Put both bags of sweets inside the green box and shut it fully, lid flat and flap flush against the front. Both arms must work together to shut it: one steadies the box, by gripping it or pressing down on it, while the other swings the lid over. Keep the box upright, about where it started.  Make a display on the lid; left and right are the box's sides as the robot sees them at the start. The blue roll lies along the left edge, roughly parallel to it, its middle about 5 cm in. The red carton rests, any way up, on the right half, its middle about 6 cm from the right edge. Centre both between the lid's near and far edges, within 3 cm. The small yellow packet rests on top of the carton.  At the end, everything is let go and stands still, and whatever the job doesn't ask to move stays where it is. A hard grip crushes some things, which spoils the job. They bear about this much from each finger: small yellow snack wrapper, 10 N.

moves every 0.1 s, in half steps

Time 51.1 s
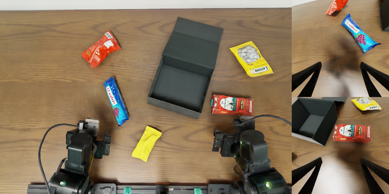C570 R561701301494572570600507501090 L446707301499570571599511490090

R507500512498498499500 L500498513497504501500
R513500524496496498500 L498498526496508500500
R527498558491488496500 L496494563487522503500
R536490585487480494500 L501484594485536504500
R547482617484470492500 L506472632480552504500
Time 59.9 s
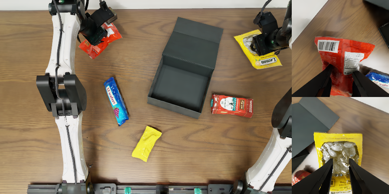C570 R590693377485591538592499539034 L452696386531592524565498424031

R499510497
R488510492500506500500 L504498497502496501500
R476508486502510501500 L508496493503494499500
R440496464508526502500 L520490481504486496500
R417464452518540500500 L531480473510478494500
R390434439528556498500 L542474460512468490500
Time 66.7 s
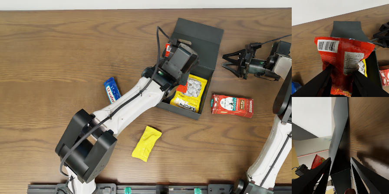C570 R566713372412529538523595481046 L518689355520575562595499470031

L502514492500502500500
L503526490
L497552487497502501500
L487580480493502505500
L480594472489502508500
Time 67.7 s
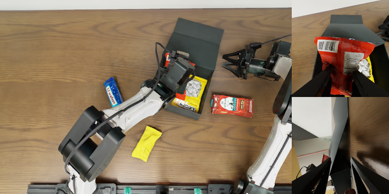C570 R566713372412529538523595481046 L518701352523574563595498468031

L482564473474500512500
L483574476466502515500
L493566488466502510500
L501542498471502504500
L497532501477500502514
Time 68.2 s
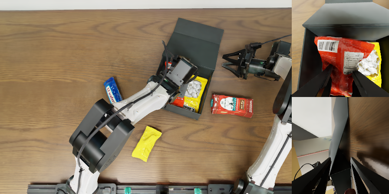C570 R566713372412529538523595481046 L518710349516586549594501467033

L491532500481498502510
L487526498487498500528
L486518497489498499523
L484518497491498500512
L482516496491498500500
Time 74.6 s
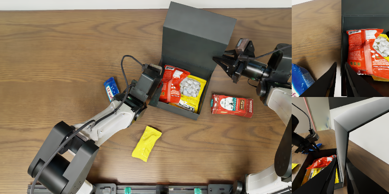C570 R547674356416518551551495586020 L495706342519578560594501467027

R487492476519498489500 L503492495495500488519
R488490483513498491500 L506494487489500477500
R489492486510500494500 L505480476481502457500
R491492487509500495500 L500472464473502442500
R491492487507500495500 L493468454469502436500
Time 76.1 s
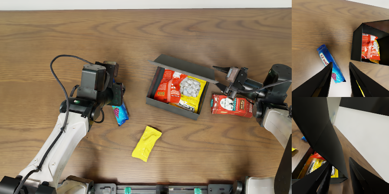C570 R543678341416518551540459582040 L470692334530580553595475483047

R492538454544492475508 L496528476478460509539
R491548455545490473500 L496522480479456510519
R492552458547490472500 L494516486482454509500
R493554465547492472500 L495510491484452510500
R494562468539492475500 L496512494486452511500
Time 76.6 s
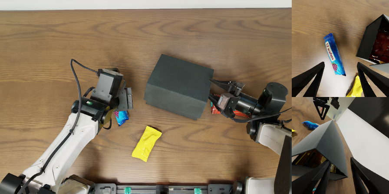C570 R541685332416516552526428565045 L468696328508588548599487506076

R505564471526492479500 L496516494484452510500
R515556474521494484500 L497518492486452511500
R534534477516496490500 L497516492488456507500
R549522473507496495500 L500518491490460506500
R558506473494498495500 L502516492495468502500
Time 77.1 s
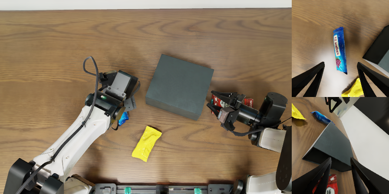C570 R546697325417523551521428566045 L466698325489591540596499528076

R562478484495498491500 L504516493496476498500
R566460506494500477500 L505514494496484496500
R568466516484502465500 L506516492493488496500
R567486522476504450540 L506518492493490496500
R569504523465504440540 L508518493493492496500
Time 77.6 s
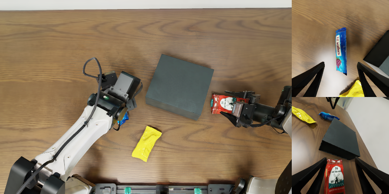C570 R556693323422546543516448584075 L466698325486590541594499534076

R571516519451506436523 L508518493493494496500
R574522517442508436505 L508518493493494496500
R574530512435512441500 L508514493493494496500
R576538508426518446500 L507510495495496497500
R574536508435518455500 L507504499
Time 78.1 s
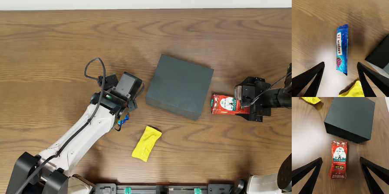C570 R567694325446582518505481598089 L466700324484591538593500537076

R571532510448518461500 L508500502
R555524507467514472500 L505498503
R539518506479510483500 L505496503
R523512503487506491500 L504498502
R513510504490506497500
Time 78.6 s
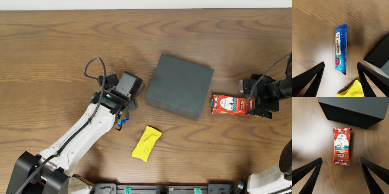C570 R575697325460591506508497600089 L467700324486591538593499537076

R509508504494506499500
R506508505495504502500
R505508507495504502500
R505506507495504502500
R504506504
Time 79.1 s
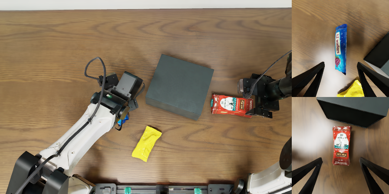C570 R576698326460592504508499600089 L467700324486592538593499537076

hold
hold
hold
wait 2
R495504502 L498504504
R490510502 L496510507
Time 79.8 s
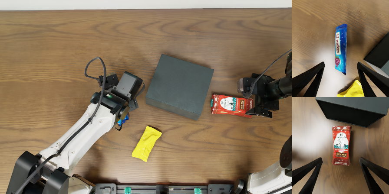C570 R576698326460592504510500600089 L467700324486592537593499537076

R480526504502502501500 L491526518
R468540502500504500500 L487540527
R457558492496504503500 L481556524
R457566488494504504500 L471570517495500502500
R464568487493504505500 L471580504492500503500
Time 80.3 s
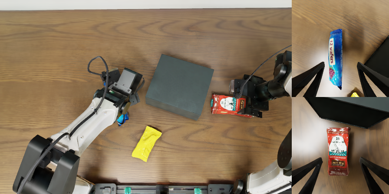C570 R571706329462592507511497599089 L468707332488590542593496536076

R469570485491502505500 L471582495489500504500
R474562485493502505500 L474572489489500504500
R477554484494502504500 L475562488492500503500
R481536484496500504500 L478546485492500503494
R483522485496500504500 L478534482492498503494
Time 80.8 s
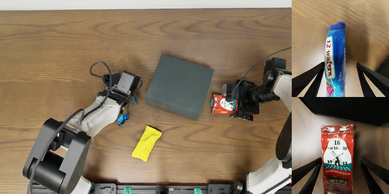C570 R569716329461592506512499599089 L467717334488591540594497535072

R487512487496500503494 L478522485495498502488
R487510487498498504494 L480518486495498502488
R487510487498498504488 L481516484495498502488
R489508486498498504488 L481516484495498502488
R489504490498498504488 L484514488496498503488
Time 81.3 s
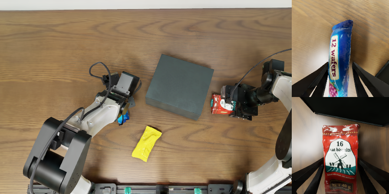C570 R568717327461592505513500599072 L466718333487591539594498535050

R493500496501498503488 L487510489497498501488
R494500499501500503488 L487510489497498501488
R496498498501500503488 L489510490497498501488
R498498499500500500488 L489508490497498501488
R498498499500500500488 L489508490496498503488
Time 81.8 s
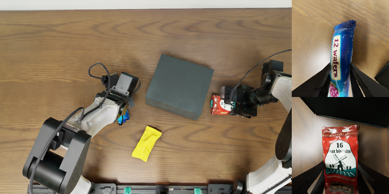C570 R567718327460591505512500599054 L465718333488591540594497535037

R500496500500500500488 L489506490496498503488
R500494500500500500494 L492504489496498503494
R500480500500500500494 L494492490496500503494
R499466502503500499494 L496478494496500503494
R499434506503500499504 L505448498497500501504
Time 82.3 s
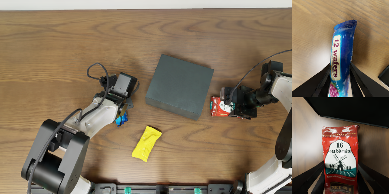C570 R566717324459591501512505599054 L463718330486592535593501536037

R497404519508500497500 L519418512
R498382532515500496500 L539384535512500495500
R498378537515500496500 L556358559522500491500
R498400530513502497500 L561360566529500487500
R500424527513502497500 L557378557529500487500
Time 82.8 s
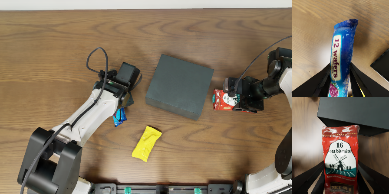C570 R565699326459591501511504599054 L465705329483594528593506536037

R502450519511502496500 L543412544525500490500
R503464517510502498500 L535432537522500491500
R503470517510502498500 L532440534521500493500
R504472515510502498500 L531440533521502493500
R504472515510502498500 L532440534521502493500
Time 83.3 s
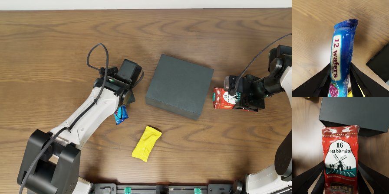C570 R565697326459591502511503599054 L466703330484594529593505536037

R504472515510502498500 L532440536521502493500
R503476513508502497500 L525448530519500494500
R501486507 L511466519513498497500
R501496503 L503486508
L501496503
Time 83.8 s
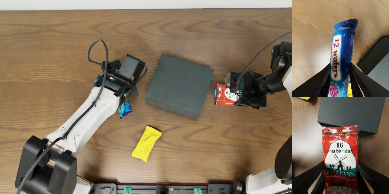C570 R565694328460591506512499599054 L470696334486592537593499537037

hold
hold
hold
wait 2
R500500500498502499500 L513500504500508500500
R500500500496506498500 L525498508500514500500
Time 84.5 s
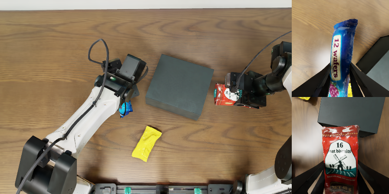C570 R565693328460591506513500599054 L470695334487591538593499536037

R499498502495518493500 L564490520500532500500
R499496502492528489500 L594486531497548501500
R501494503489538486500 L625486537495564502500
R503492504486546482500 L639490535492574503500
R506494505486552482500 L638500532492572503500
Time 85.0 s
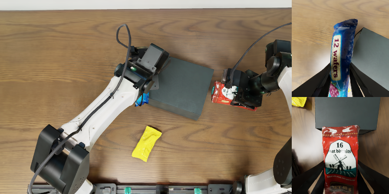C570 R563692328466594505530506595054 L491688342500590544600498505037

R507494508489556481500 L630510531492568503500
R509492509492560480500 L601530521492552503500
R509492509494560481500 L578546514492538503500
R510494507495562482500 L549554504490524502500
R510494507496562485500 L534552503493514501500
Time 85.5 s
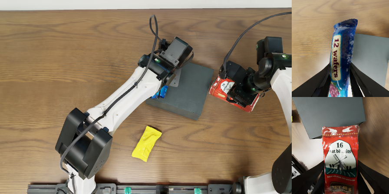C570 R562690330478597511560505580054 L508691347508591541598500480037

R509496504496562485500 L520546501494510499500
R510498503498562486500 L514544498495508497500
R510500503500562487500 L507546495494506499500
R511500501502562487500 L504556488490506502500
R513504497501562489500 L498562481487506505500
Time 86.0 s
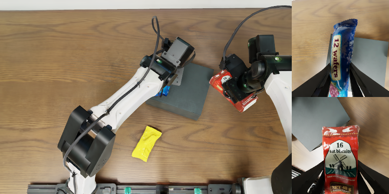C570 R561687332489598518584500554054 L510692349511589544598498479037

R513506495503562490500 L498562481487506505500
R513508495504562491500 L498558481487506505530
R513506497506562492500 L498554481487506505530
R513504497508562493500 L498552481487506505517
R514504498508564493500 L498552481487506505500
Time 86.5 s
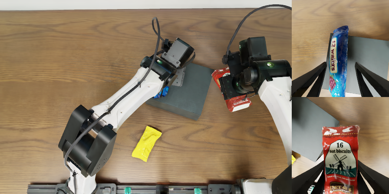C570 R560685333498597525597497523054 L510693349511589544598498479066

R515506496510564494500 L496546480487506505500
R516506499513562495500 L497538479487506505500
R516504499514562498500 L495508478487506503500
R517502497514562498500 L496480476489504504500
R509502500514558498500 L485446481494504499500
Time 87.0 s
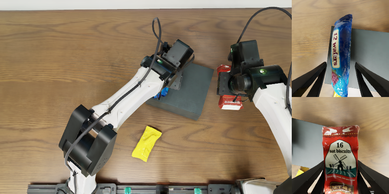C570 R559684333506594533599498488054 L508694346507592538598502478066

R503502504514554498500 L478414491501504494500
R474504512512544499500 L436414493504504493500
R451506518510536498500 L402418501506504492500
R421514528506526496500 L358448504504502493500
R405522538505520494500 L335486490
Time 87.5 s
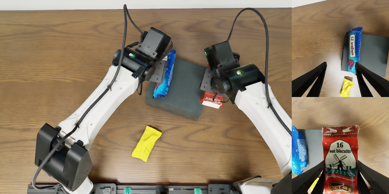C570 R545683336509592538596502471054 L491678346508590542598500480066

R418536535502518492500 L334510485493508501500
R437546529502516492500 L341512484494512499500
R471550523503516490500 L353508486496514498500
R488550521504512491500 L364504487497514496500
R505542518504510491500 L402506487497516496500
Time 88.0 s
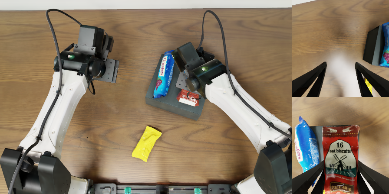C570 R531690340510592537594504467054 L456678345506591541598502483066

R513542511503508490500 L432508484497516496500
R519548503499506488500 L470510483496514496500
R521552497497504487500 L490510484496512494500
R522550495495504487500 L501508485496508494500
R522546495495504487500 L501508485496506494500
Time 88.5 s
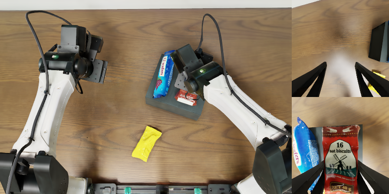C570 R531693341509592539594505466054 L450678345507591540597502477066

R521542497495504487529 L498508486496502494500
R521538497497504487529 L498508486496502494500
R521536499497504487516 L499506488
R521536497495504487500 L500504491
R522530495495502487500 L500502496
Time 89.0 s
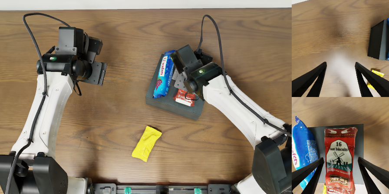C570 R531694341509592539594505466081 L450679344510592539597499476066

R521526495495502487500
R521508495495502487500
R520492492497502487500
R509456491501502489500
R499424488504502493500
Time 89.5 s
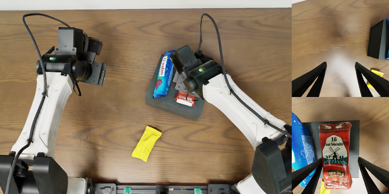C570 R532691337512594533594500466081 L450679343511592539597499476066

R477418469504504496500
R459424453504506500500
R434466425499510502495
R420500409496512504495
R414530398491514505500
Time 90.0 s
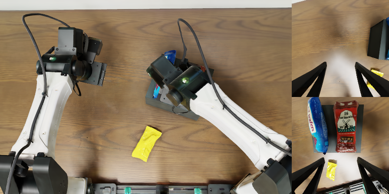C570 R517682321510595529595500468077 L450679343511592539597499476066

R414546393488518505500
R417564388485518504500
R420582382479518501500
R429588391482518496500
R437582402485518495500
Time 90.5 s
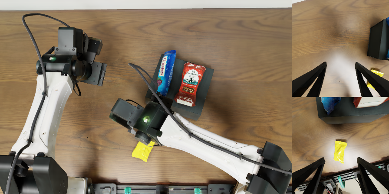C570 R497689297504598520594503466077 L450679343511592539597499476066

R458566432492516494500
R473552455496514494500
R493538483499512493500
R501530498501508494500
R505524507501506494500
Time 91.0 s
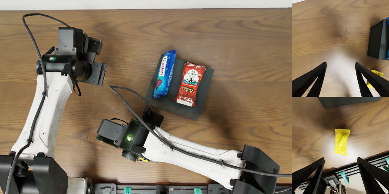C570 R491694289505599516592502461077 L450679343511592539597499476066

R505524507502502492500
R507524508502502492500
R507524508502502492500
R507520508503502495500
R508514506503500495500
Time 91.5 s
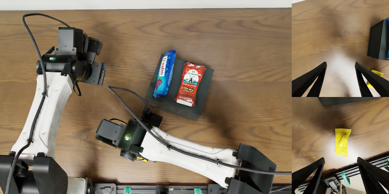C570 R490696289506599516592501460077 L450679343511592539597499476066

R511510505503500495500
R509508504
R507504504
R504502502
hold
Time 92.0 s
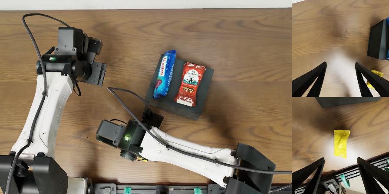C570 R491697289508598517592500460077 L450679343511592539597499476066

hold
hold
R502506501497502501500
R503514504495502502500
R501532507488504505500
R502546510483508507500
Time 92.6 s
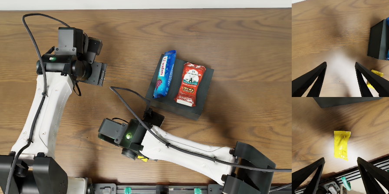C570 R492700291507598516590501457077 L450679343511592539597499476066

R504560506480508508500
R503566499479504507500
R499566493482500505500
R497564492487498505500
R496554489490498502495
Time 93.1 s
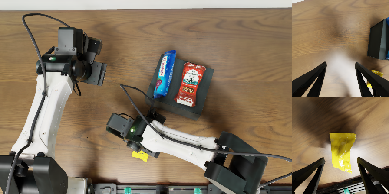C570 R493714293505599509589500454076 L450679343511592539597499476066

R500544491492498503495
R496526494494498504495
R498512495495498502495
R496502496495498502495
R496500496494498504495
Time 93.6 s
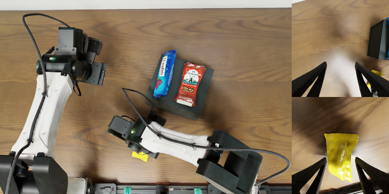C570 R493719292505600508589499454067 L450679343511592539597499476066

R495498497496498504495
R496498496496498504495
R496498496496500503495
R496498496496500503495
R496498498499500502495
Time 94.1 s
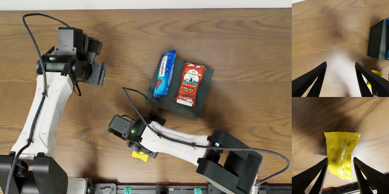C570 R493719291504600506589499454058 L450679343511592539597499476066

R497498501499500502495
R499498502500500500495
R499498502500500500495
R499498502502500501495
R499498502502500501495
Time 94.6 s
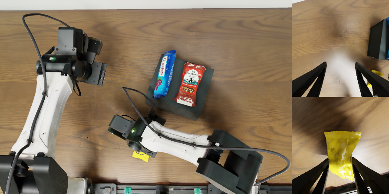C570 R493719291504600506589499455050 L450679343511592539597499476066

R499498502500500500495
R499498502500500500495
R497496501502500501495
R497496501502500501495
R499486502500500500495
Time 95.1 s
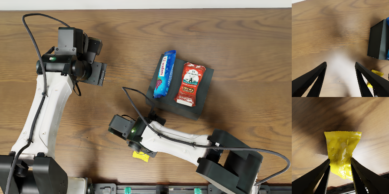C570 R493719291504600506589499455044 L450679343511592539597499476066

R499478502500500500495
R499450506502500501495
R497424514503500504495
R498396526505500509509
R499376533507500512500
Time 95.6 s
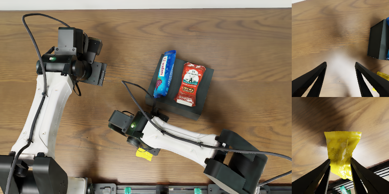C570 R496710292509600503589494454043 L450679343511592539597499476066

R499384533509498513500
R497404528507498512500
R497438519505498509500
R496458512505498507500
R495470506505498507500
